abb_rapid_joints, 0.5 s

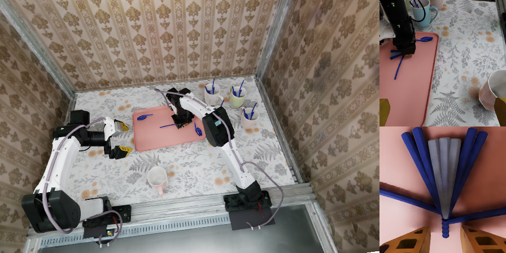R joints 29 141 123 -69 0 6, 419 -55 18, 3 2 -100, 41 -91 0, 25. L joints -1 71 63 -64 58 70, 238 172 232, 18 -85 -50, -98 -21 1, 93. Camera -192 -49 961, 54 -4 -84, -10 -100 -2
T_ROB_R: MoveAbsJ [28.6,141.2,122.9,-68.9,0.0,6.4], vmax, fine, tool0;
T_ROB_R: g_MoveTo 24.8;
T_ROB_L: MoveAbsJ [-0.9,71.4,62.5,-64.1,58.5,70.4], vmax, fine, tool0;
T_ROB_L: g_MoveTo 92.7;

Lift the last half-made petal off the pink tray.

T_ROB_R: MoveAbsJ [28.6,141.3,122.9,-68.9,0.0,6.4], vmax, fine, tool0;
T_ROB_R: g_MoveTo 0.0;
T_ROB_L: g_MoveTo 93.0;
